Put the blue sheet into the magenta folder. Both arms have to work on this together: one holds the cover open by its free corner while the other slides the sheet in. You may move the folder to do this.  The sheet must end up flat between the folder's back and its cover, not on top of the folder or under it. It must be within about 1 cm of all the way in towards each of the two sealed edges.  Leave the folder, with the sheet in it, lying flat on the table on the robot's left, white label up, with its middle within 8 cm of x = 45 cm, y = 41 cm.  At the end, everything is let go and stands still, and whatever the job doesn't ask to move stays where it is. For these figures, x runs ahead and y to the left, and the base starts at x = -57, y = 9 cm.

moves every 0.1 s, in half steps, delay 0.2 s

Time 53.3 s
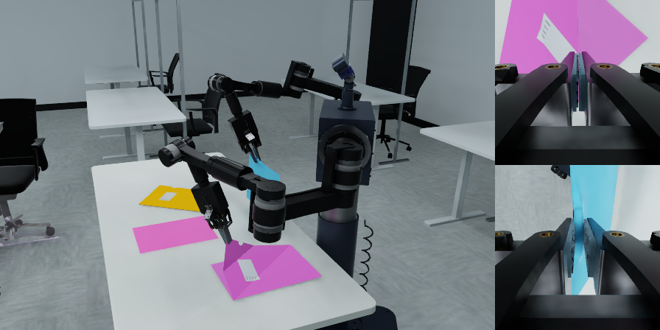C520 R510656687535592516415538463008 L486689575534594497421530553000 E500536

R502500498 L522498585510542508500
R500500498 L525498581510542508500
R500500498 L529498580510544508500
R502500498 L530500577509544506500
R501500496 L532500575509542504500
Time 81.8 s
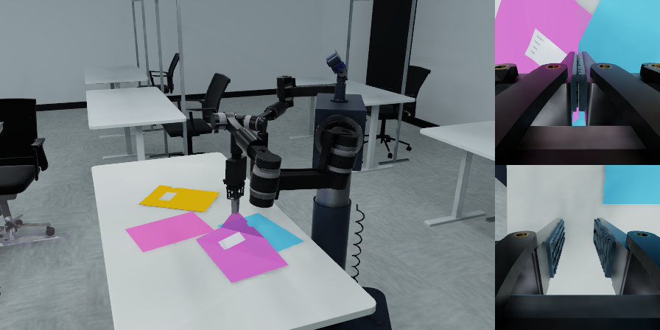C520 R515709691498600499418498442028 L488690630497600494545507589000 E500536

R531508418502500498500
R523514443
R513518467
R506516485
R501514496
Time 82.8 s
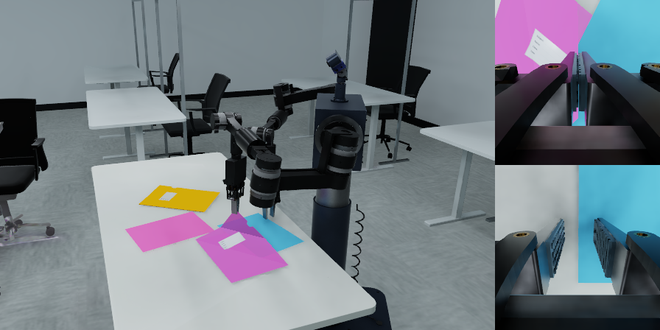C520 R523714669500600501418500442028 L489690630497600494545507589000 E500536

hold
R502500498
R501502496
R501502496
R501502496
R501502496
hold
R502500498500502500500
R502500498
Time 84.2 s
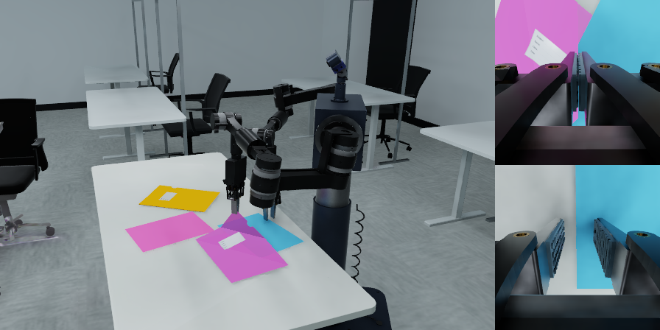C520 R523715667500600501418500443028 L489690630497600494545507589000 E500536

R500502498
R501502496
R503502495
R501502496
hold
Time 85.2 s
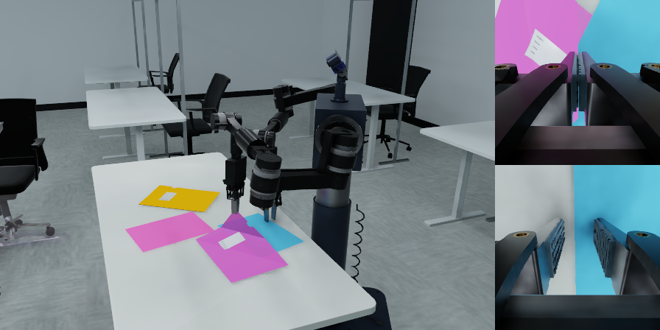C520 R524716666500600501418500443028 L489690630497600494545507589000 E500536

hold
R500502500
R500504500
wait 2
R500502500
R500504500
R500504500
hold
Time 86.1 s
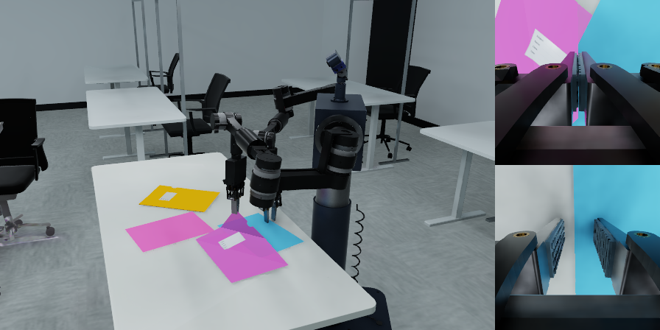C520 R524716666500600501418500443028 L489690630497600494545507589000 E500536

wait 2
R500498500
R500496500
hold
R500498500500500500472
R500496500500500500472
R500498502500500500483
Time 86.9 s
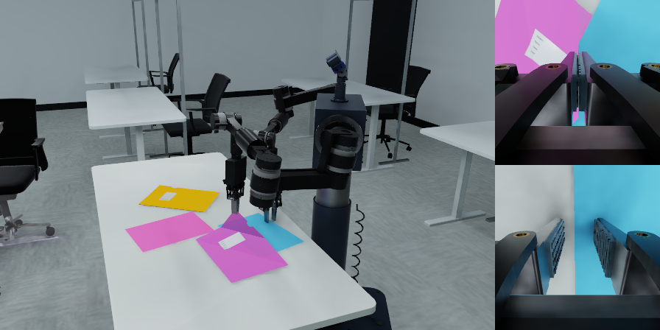C520 R524716666500600501418500443023 L489690630497600494545507589000 E500536

R500500500500500500493
R500500500500500500493
R500500500500500500493
R500498502
R500498502
R498496502
R500496502
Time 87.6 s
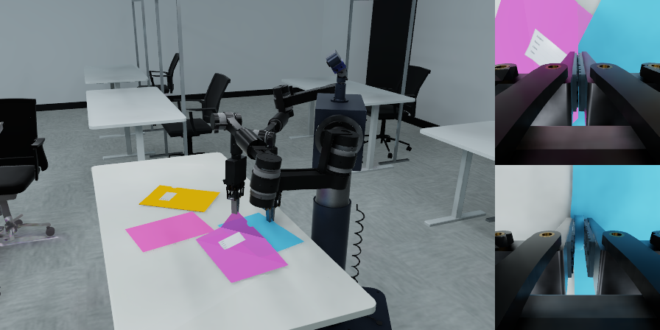C520 R524716666500600501418500443008 L489690630497600494545507589000 E500536

R501498504
R501500506
R501500506
R499500504
R499500504
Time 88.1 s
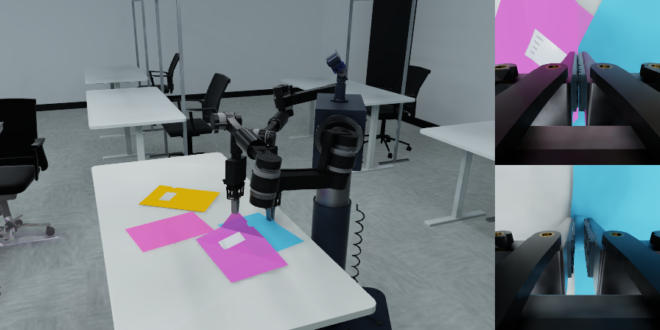C520 R524715666500600500418500443008 L488690630497600494545507589000 E500536

R501500506
R501500506
R501500506
R501500504
R501500504
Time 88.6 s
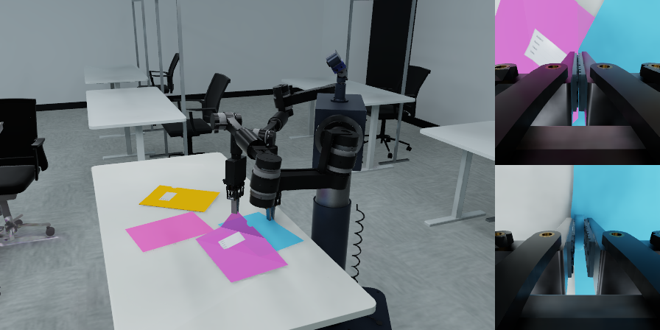C520 R524715668500600500418500443008 L488690631497600494545506589000 E500536

R501500506
R499500506
R499500506
R501500506
R501500504
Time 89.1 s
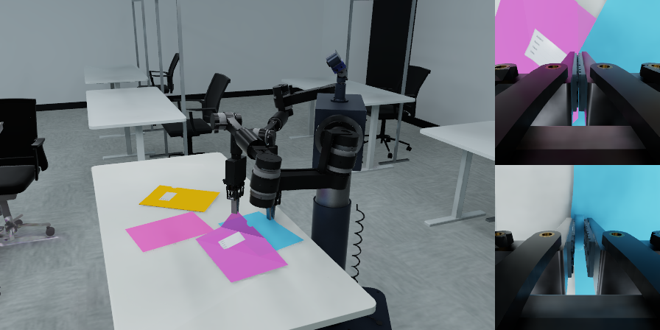C520 R525715669500600500418500443008 L488690631497600494545506589000 E500536

R501500504
R501500506
R501500506
hold
hold
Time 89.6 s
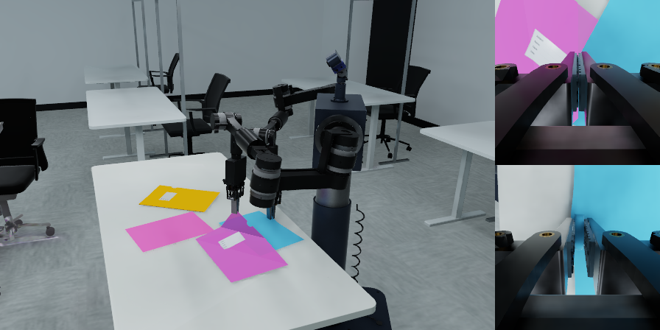C520 R525715670500600500418500443008 L488690631497600494545506589000 E500536

hold
hold
hold
hold
E643594
E643594
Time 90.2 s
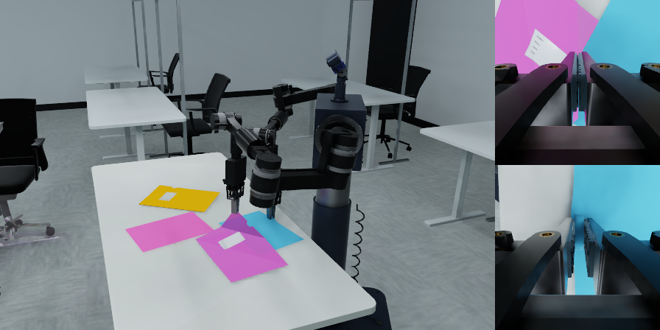C520 R525715670500600501418500443008 L488690631497600494545506589000 E503537

E596548
E526510
hold
hold
R501500503500500500508 L502502501500498500508
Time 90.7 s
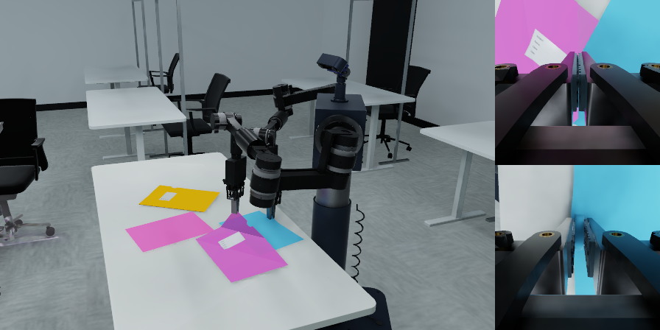C520 R525715670500600501418500443008 L488690631497600494545506589000 E528554

R501498503 L503504503497496501500
R502498505499500502500 L506506508495494502500
R505498510497500503500 L506508513492494504500
R506496508 L506508513492494504500
R504496508497500503500 L509508511492494504500
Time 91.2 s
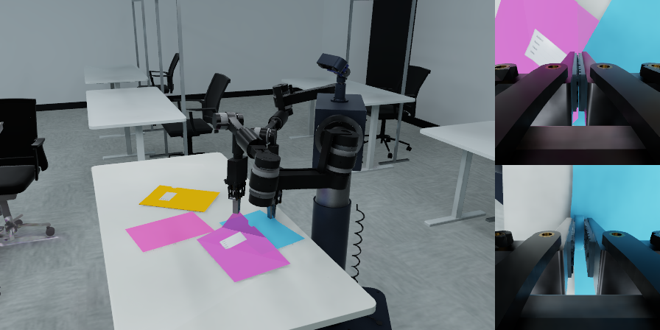C520 R526715671499600500418499443008 L490690632496600492542509590000 E528554

R500498500 L506506508495494502500
R494500492 L504502506
R494500487
R494500485 L501500503500496500500
R492500487499500502500
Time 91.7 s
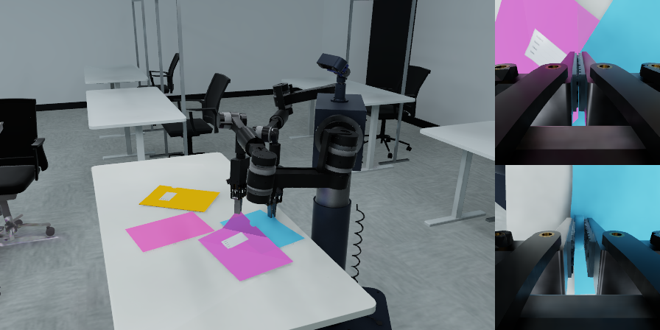C520 R526714672498600498417497444008 L491692634495599487539514591000 E528554

R493500485
R494500485 L502500501500496500500
R494500485
R494498487499500502500 L501502503
R495498490
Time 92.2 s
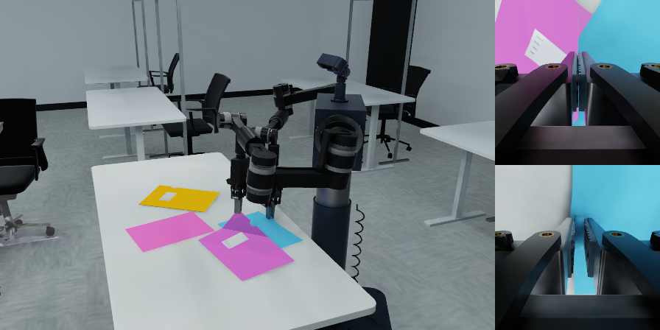C520 R524714668497600498417496444008 L491692634495599487536514592000 E528554

R498500493
hold
hold
hold
hold
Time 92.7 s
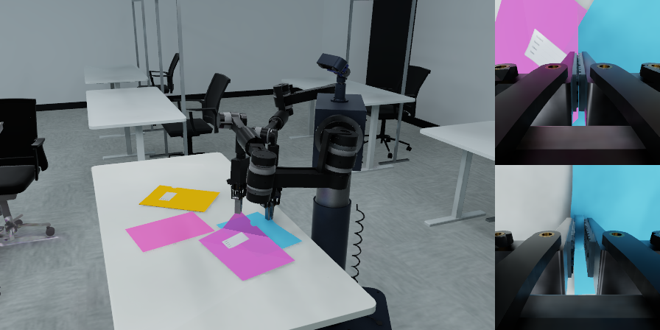C520 R523714666496600498417496444008 L491692635495599487536514592000 E528554

hold
R503500499497500501500 L504498501500498500500
R504500495497498503500 L505496504
R508500490496498505500 L510496508504498499500
R514500484493498508500 L515494512507496498500
R515500482493496508500 L517492512507496498500
R515500482493496508500 L517492512507496498500
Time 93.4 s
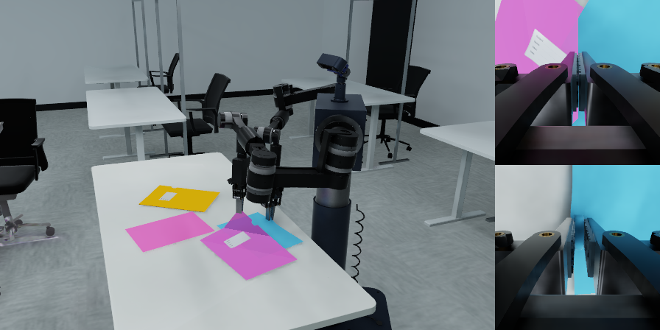C520 R524714664492599495419490443008 L493691636496599489533512594000 E528554

R513500481493498508500 L518494510507496498500
R511500480493498508500 L518494510505496498500
R506500477493496508500 L513494511505498498500
R505500474493496508500 L513496511505498498500
R502500475495498509500 L514496509505498498500
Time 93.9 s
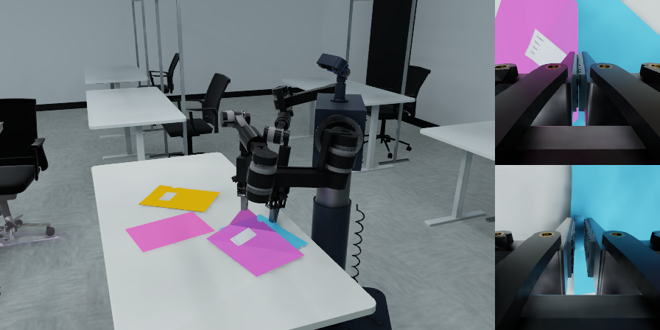C520 R526714659485598489421481441008 L498689639498600494530506595000 E528554

R502500475495498509500 L512496508504498499500
R499500472493498508500 L511496506504498499500
R495500471494498506500 L509496505
R493500472494500504500 L505498504503498499500
R489500471496500505500 L506498502
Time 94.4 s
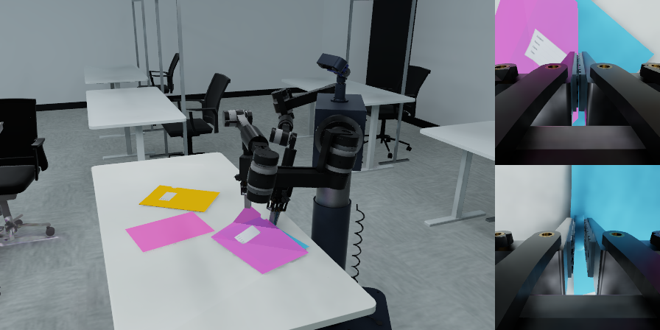C520 R526714653478596484424472441008 L501688641500600498529502596000 E528554

R488500473496498505500
R490498473 L502500501502500501500
R493498477
R496500480
R499500483
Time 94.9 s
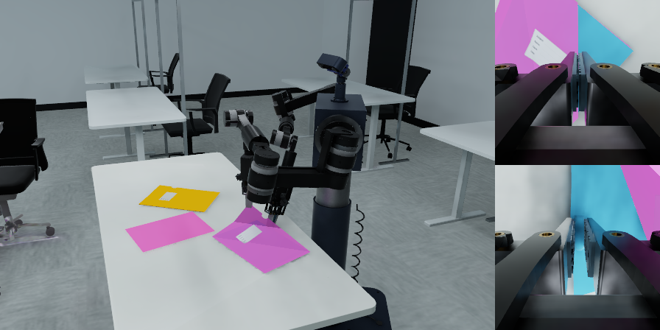C520 R523714646475595481425468442008 L502688641500600500528500596000 E528554

R501498485
R501498492
hold
hold
hold
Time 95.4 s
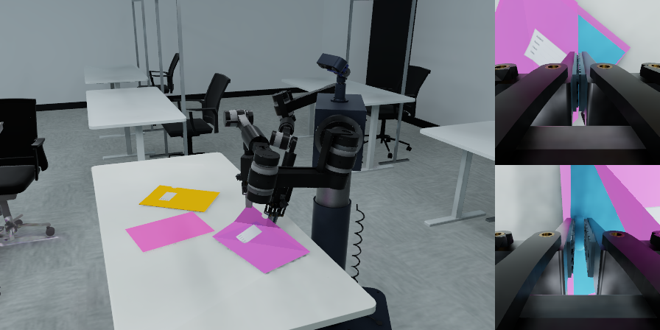C520 R522714642475595481425468442008 L502688641500600500528500596000 E528554

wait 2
R499500497
hold
R501500496
R502500494
R502500494499498502500
hold
R502498501500500500514
R504496501500500500514
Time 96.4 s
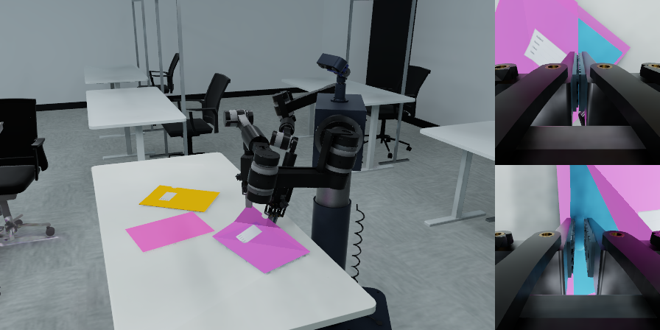C520 R522714641474594480426467441008 L502688641500600500528500596000 E528554

R509488510500500500511
R511480518
R504474537
R496470556
R480472578500500500505 L497500490498502499500
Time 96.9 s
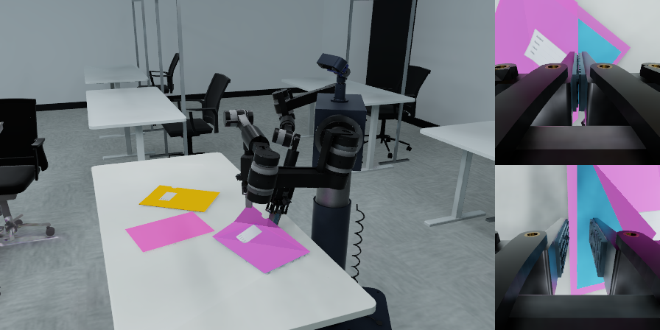C520 R525710645474594479427467441020 L502688641500600500528500596000 E528554

R466472592500500500505 L493500483496504501500
R462474599500502500506 L489502471493506502500
R462474599500502500505 L486504459490508503500
R461474603500502500505 L479504455490508503500
R461472601 L478504454488510504500
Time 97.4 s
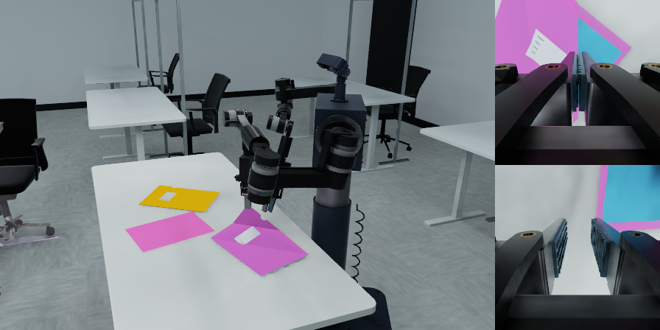C520 R519703666475595479427467441023 L500688637499600496532504595000 E528554

R462472599500502500505 L475504456488508504500
R464472600 L472504459488508504500
R470478581 L469506460487510506500
R474482565 L467506461487510506500
R484490541 L464506464488508504500
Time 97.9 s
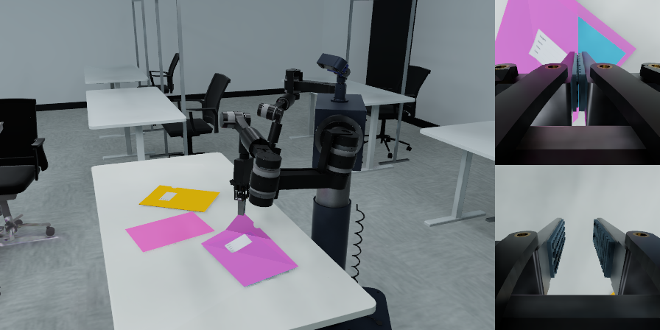C520 R511696692475595479427467440027 L494689625494599486540516590000 E528554

R491494520 L460506467488508504500
R496498507 L458506469489508507500
L457506471489508507500
L453506471487510506500
L450506472489510507500
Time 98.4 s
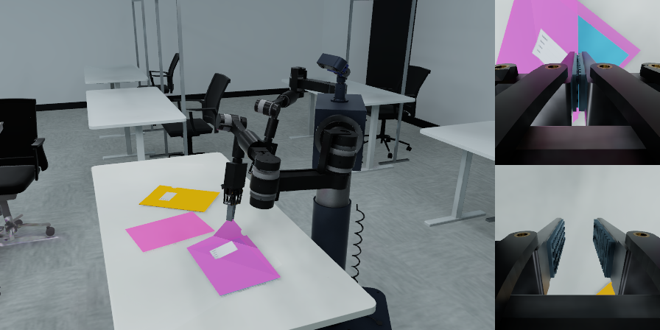C520 R508694700475595480426467441027 L483691616487596476546528584000 E528554

L453506478491508508500
L458506481492506506500
L472504488492504504514
L485504495495502502511
L497504503500502500528
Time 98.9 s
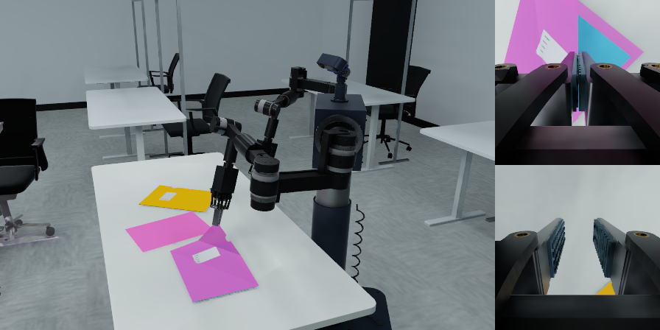C520 R508694700475595479426467441027 L471692610479592468550538578001 E528554

L504504508500500500521
L509508516500500500518
L515512524500500500507
L518508527500500500506
L521506531500502500505
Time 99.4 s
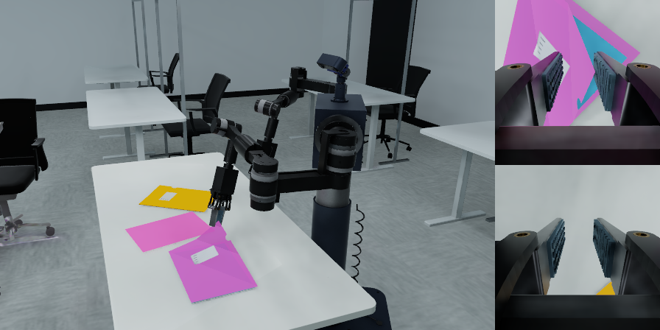C520 R508694700475595479426467441027 L471694612478592467551539577030 E528554

L519492530
L518480527
L514472522
L511468518
L508476513
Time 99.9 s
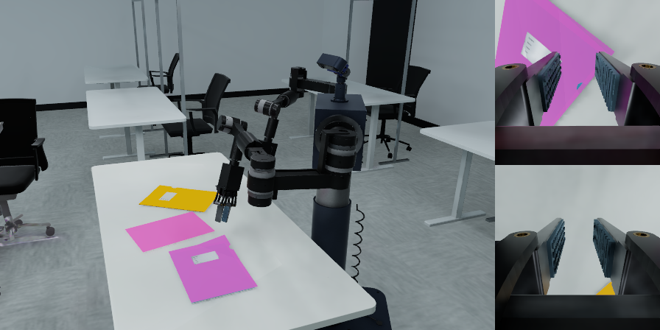C520 R508694700475595479426467441027 L476691620478592467551539576033 E528554

L506486508
L501494503
hold
hold
hold
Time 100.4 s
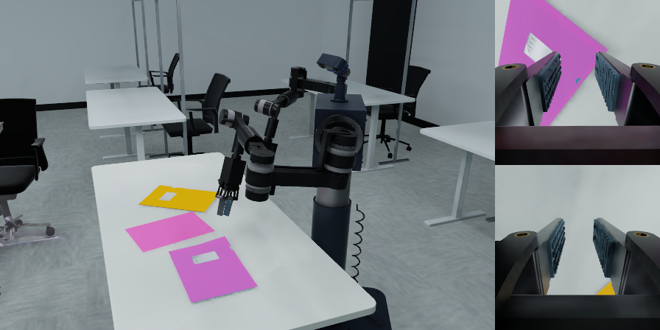C520 R508694700475595479426467441027 L477688622478592467551539576033 E528554

L490506503504490501495
L483512507510482501495
L462524512518462502495
L445534517527444503500
L433542522531432502500
L425546523534422499500
L426548523531420496500
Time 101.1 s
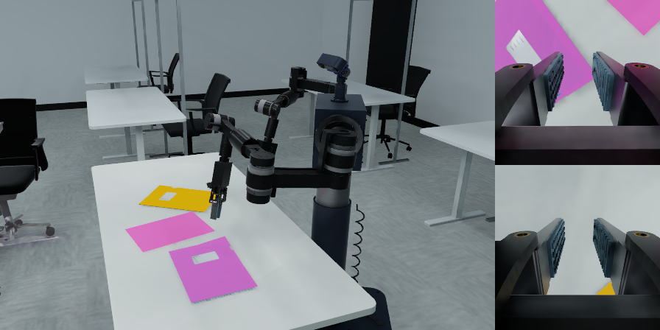C520 R508694700475595479426467441027 L466695626487597479512523597027 E528554

L429550522527420495500
L445550519521436494500
L459548515517452493500
L478542509510472497500
L494536504503490499500
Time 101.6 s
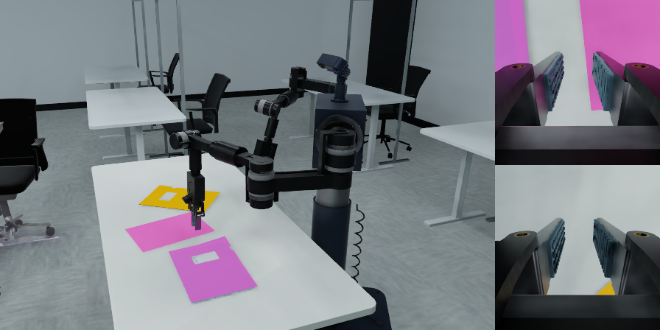C520 R508694700475595479426467441027 L450707630499600497453502588027 E528554

L499524502
L500514500
L498508499
hold
hold
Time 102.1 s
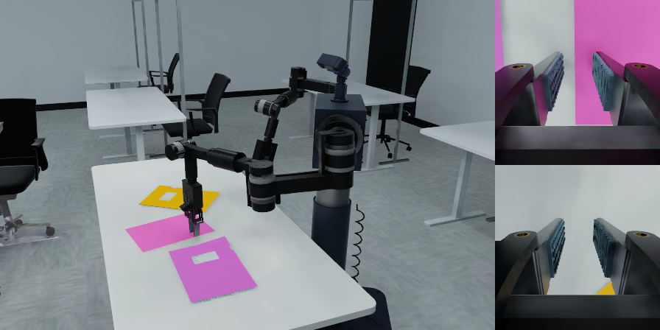C520 R508694700475595479426467441027 L448713632501600500445500583027 E528554

hold
L502502501
L501504503
hold
L501502503
L501504503
L502504501
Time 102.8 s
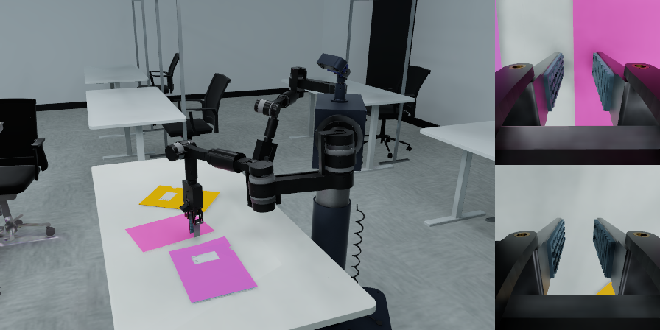C520 R508694700475595479426467441027 L448714632501600500445500584027 E528554

L500504500
L499504502
hold
L502502501
L500504500
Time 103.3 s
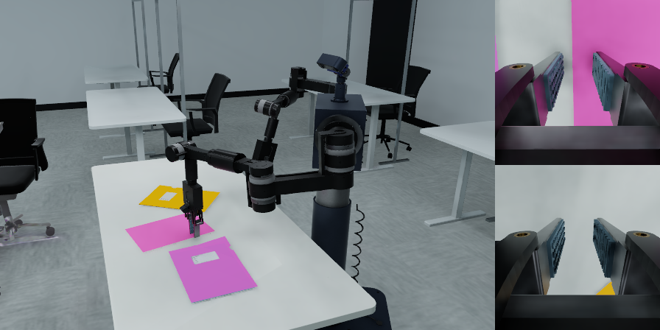C520 R508694700475595479426467441027 L448715632501600500445500584027 E528554

hold
L500502500
L502502501
L502504501
hold
L500504500
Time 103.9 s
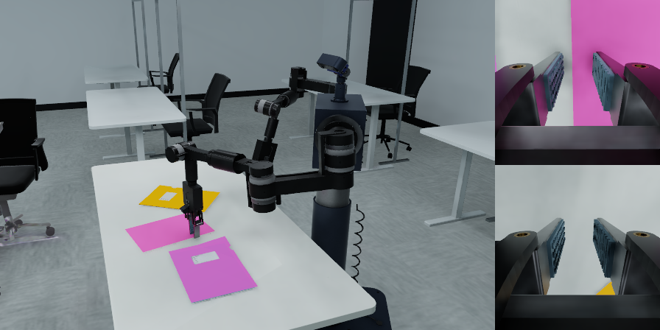C520 R508694700475595479426467441027 L448716632501600500445500584027 E528554

hold
hold
L500502500
L502504501
L500504500
hold
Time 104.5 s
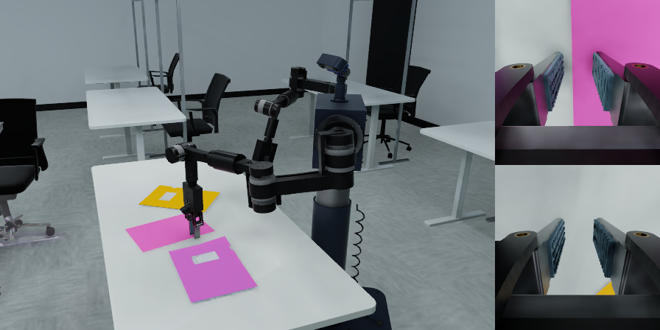C520 R508694700475595479426467441027 L448716632501600500445500584027 E528554

L500504500
L500500500
L500500500
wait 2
L500500500500500500472
L500496500500500500472
L501496498500500500484
L500500500500500500492
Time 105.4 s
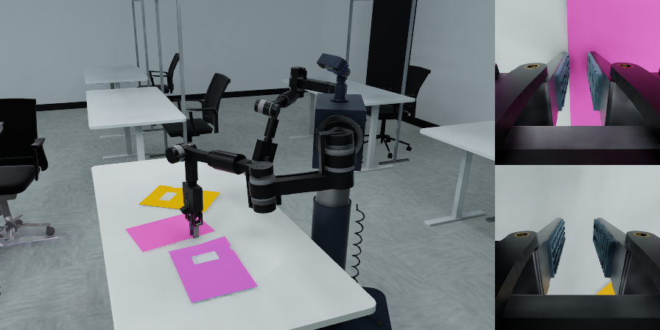C520 R508694700475595479426467441027 L448716633500600500445500584012 E528554

L500502500500500500492
L500500500500500500492
hold
L501498498500500500508
hold
L503498491500504500500
L504496482500508500500
L506496477500510500500
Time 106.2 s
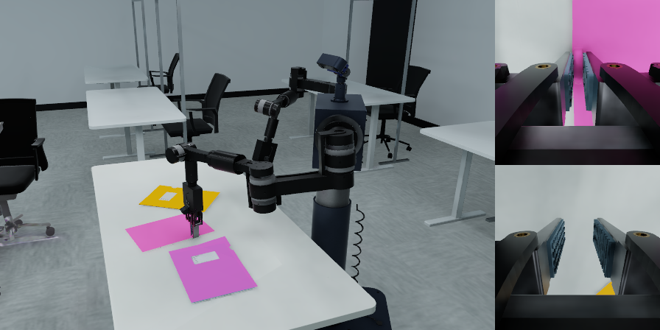C520 R508694700475595479426467441027 L448716632500600500446500584008 E528554

L508500471500512500500
L506500470500514500500
L506500470500514500500
L507500475500512500500
L505500479500510500500
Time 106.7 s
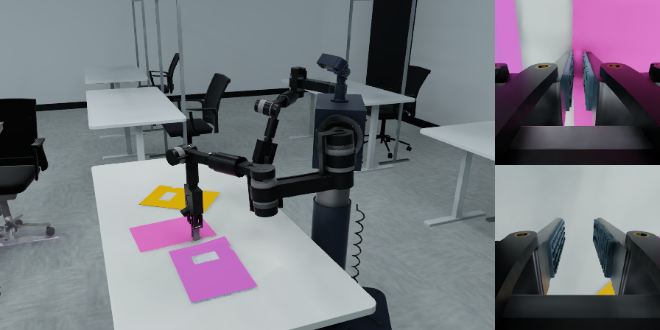C520 R508694700475595479426467441027 L450716625500600500456500590008 E528554

L502500488
L501500496
hold
hold
hold
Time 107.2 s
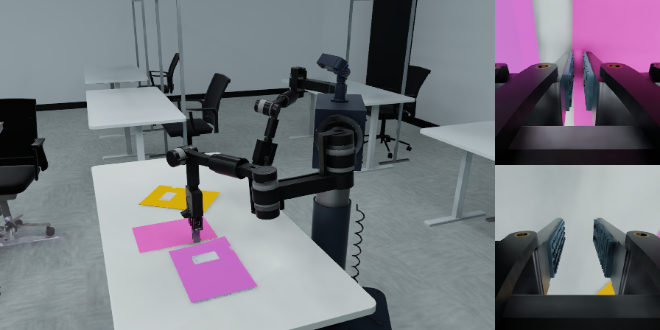C520 R508694700475595479426467441027 L451716622500600500461500592008 E528554

hold
L500500500500500500514
hold
L501500498500500500511
hold
L500486500
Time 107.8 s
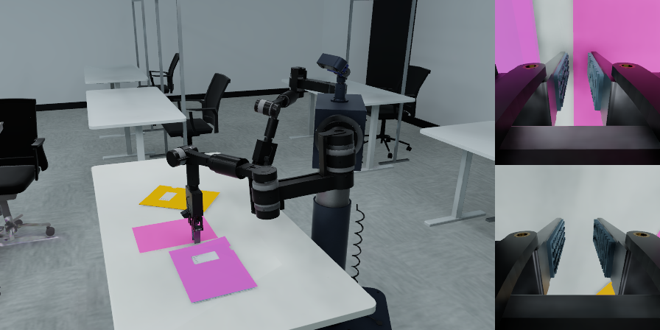C520 R508694700475595479426467441027 L451716622500600500461500592019 E528554

L500472500
L509454503500500500508
L521438507500500500508
L530430512500500500512
L537428515500500500509
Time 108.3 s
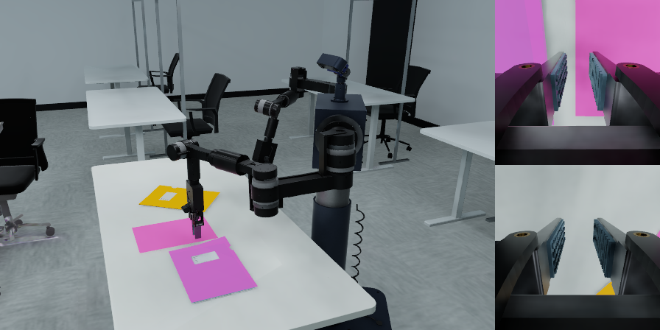C520 R508694700475595479426467441027 L453708622500600500461500592023 E528554

L530444512500502500508
L521460507500502500505
L511480504
L504494501
hold
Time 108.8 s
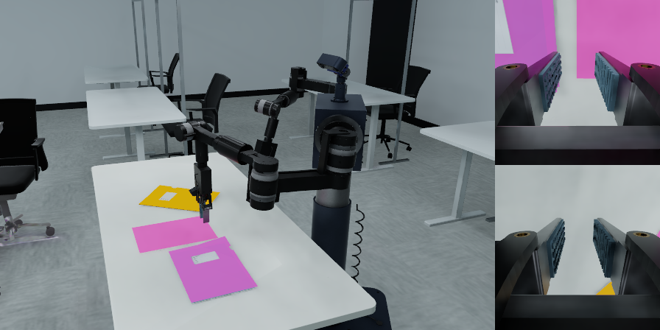C520 R508694700475595479426467441027 L460694625500600500462500592032 E528554

hold
hold
hold
hold
hold
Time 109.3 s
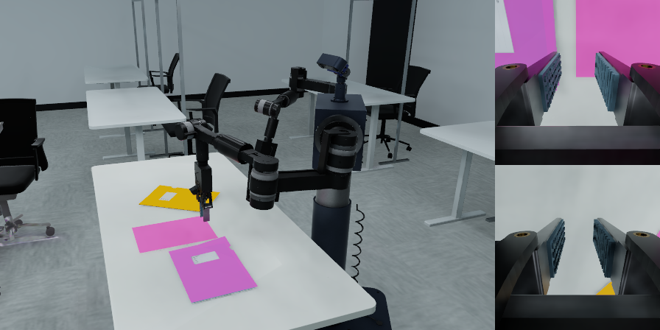C520 R508694700475595479426467441027 L460693625500600500462500592032 E528554

hold
hold
hold
hold
hold
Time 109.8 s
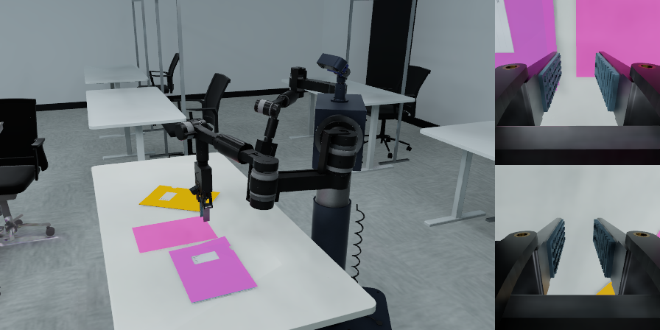C520 R508694700475595479426467441027 L460693625500600500462500592032 E528554

hold
hold
hold
